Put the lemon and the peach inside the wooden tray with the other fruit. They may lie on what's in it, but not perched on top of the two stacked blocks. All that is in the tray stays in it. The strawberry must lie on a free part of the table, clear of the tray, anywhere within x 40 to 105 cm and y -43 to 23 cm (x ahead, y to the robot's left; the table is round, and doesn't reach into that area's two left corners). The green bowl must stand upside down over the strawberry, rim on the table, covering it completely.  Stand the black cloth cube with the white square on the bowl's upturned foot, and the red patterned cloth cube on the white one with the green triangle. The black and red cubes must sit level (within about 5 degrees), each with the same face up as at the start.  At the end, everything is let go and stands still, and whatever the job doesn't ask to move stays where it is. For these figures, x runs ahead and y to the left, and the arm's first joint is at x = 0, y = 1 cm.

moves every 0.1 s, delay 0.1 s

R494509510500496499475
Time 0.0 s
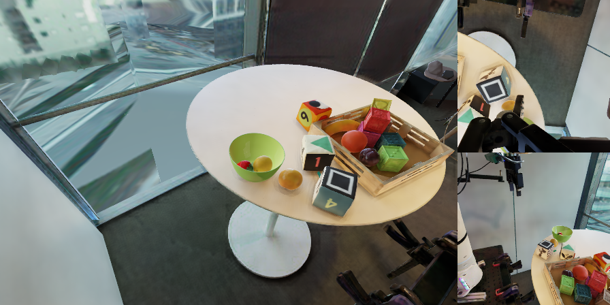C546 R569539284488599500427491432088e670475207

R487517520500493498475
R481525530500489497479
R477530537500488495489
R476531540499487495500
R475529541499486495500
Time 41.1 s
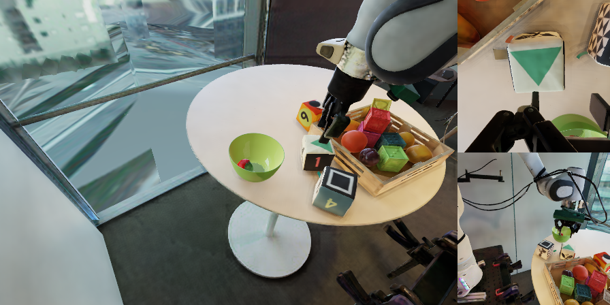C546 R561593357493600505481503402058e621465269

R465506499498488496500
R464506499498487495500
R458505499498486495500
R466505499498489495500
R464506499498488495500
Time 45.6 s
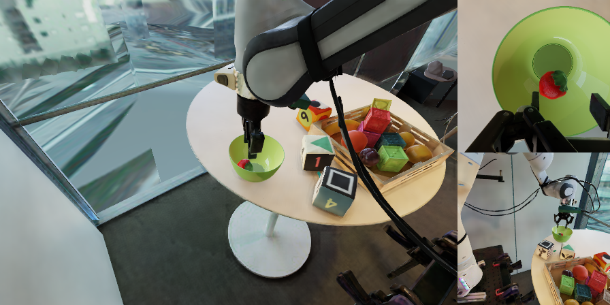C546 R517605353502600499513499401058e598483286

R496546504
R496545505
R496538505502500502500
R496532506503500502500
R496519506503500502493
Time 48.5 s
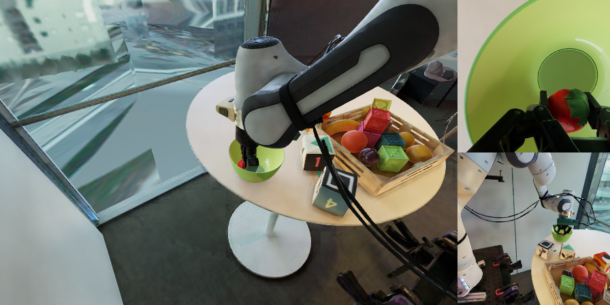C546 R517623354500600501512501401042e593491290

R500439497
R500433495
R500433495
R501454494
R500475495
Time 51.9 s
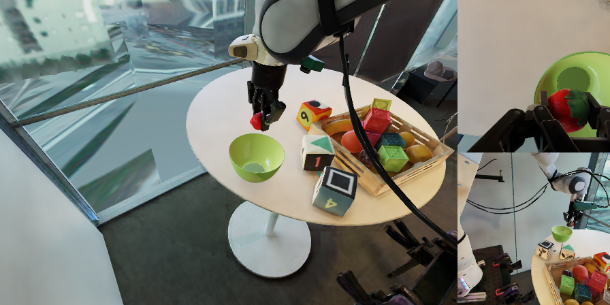C546 R525593368499600499544500410042e604482289

R513502527501482498490
R516504531501481498490
R518508535501479499490
R514507529502483499490
R511520524502487499490
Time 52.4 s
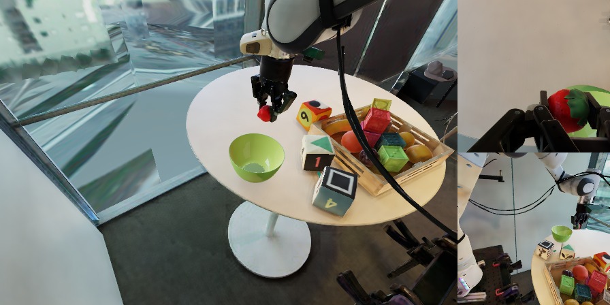C546 R531594378499600499564500423042e605486294

R507532517502490498490
R504542514502491498490
R500548512502493499490
R498547511503495500490
R497541510504497500490
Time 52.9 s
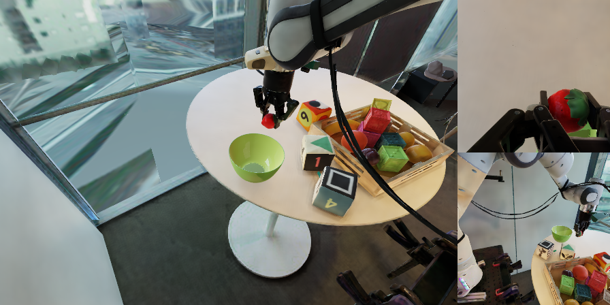C546 R535607382501600497572497430042e604492300

R497533509504498500490
R497523508504498500490
R498517508504499500490
R498514508504499500490
R498513508505499500490
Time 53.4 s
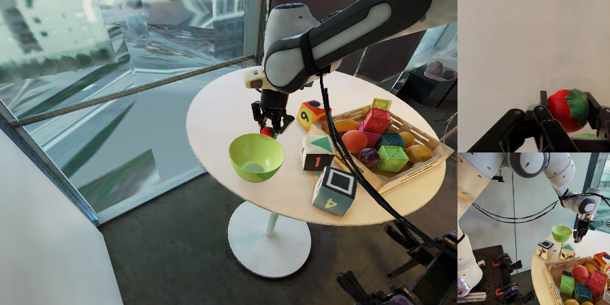C546 R535618383500600496572497431042e603498304

R499512508505499500490
R499512508505499500490
R500512507504499500490
R500512507504499499490
R500510508504499499490
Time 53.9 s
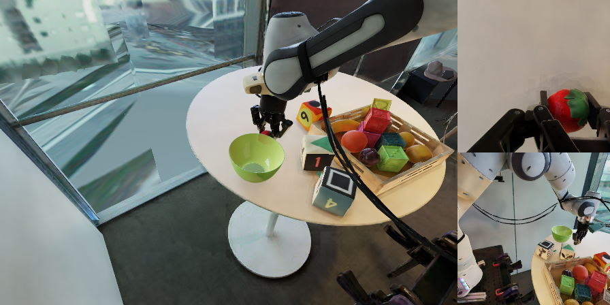C546 R534622383500600496573498431042e602500305

R500507508505499500490
R499505508505499500490
R500503508505499499490
R500502507504499499490
R500502507504499499490
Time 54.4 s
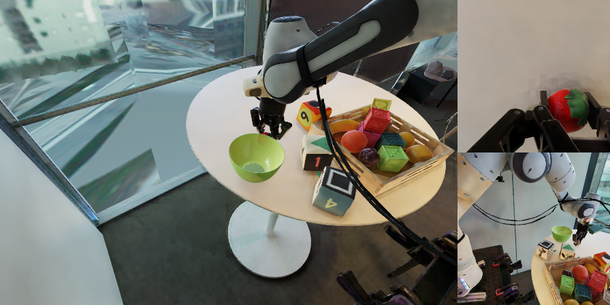C546 R534624383500600496573498431042e602501305

R500502507504499499490
R500502505504499499490
R500502503
hold
hold
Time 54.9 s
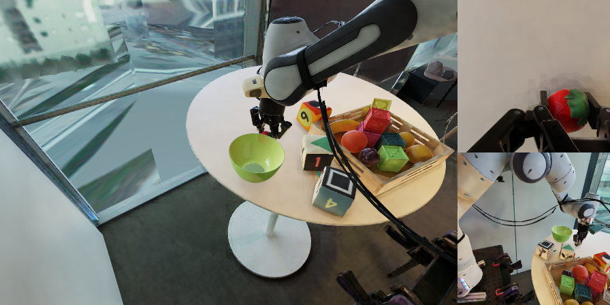C546 R534624385500600500574500433042e602501305

hold
hold
R501499499
R502499499
R502499499
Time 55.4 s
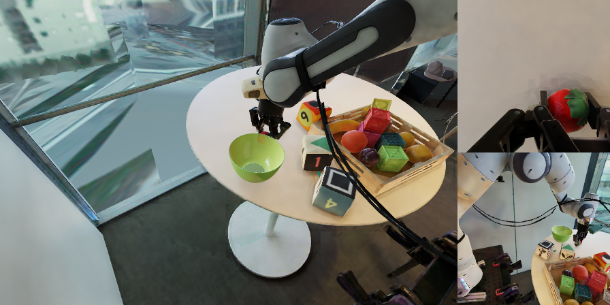C546 R534624385501600500573500432042e601501305

R501499499
R501499498
R501499498
R501499498499500500515
R501499499500500500515
R501498499500500500515
R501498499500500501508
R501498499
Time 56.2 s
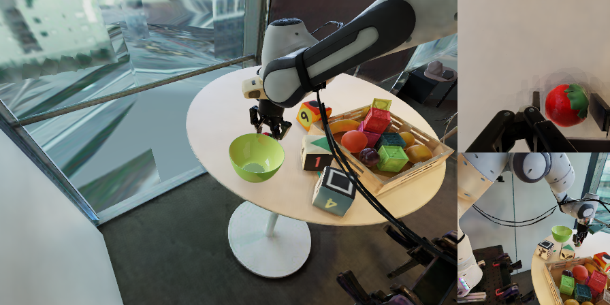C546 R534624385501600500573500432057e601501305

R501498499
R501498499
hold
hold
hold
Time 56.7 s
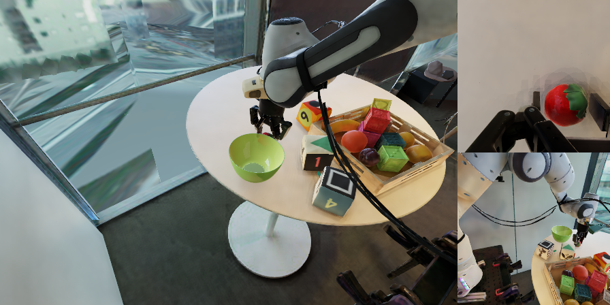C546 R534624385500600501573500432056e601501305

hold
R499487499
R498473499
R498452498498500500500
R499437496
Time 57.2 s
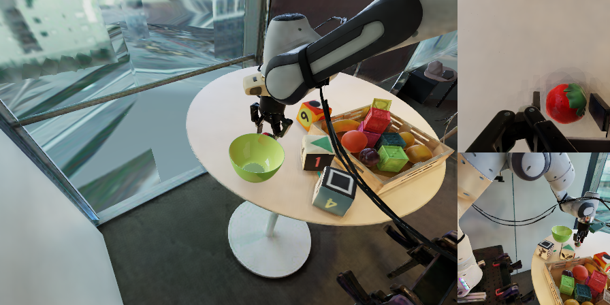C546 R534621386500600502573502432056e602499304

R496438491491503504490
R491446487486505509490
R488462486481505513493
R486476489480505515500
R483486491479505516500
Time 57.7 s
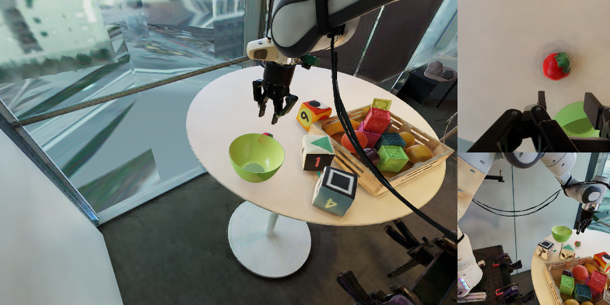C546 R532600383491599492568500427046e608491301

R480491492479504517500
R477494493479504518500
R475496494479504518500
R475496495479504518500
R475495495479504519500
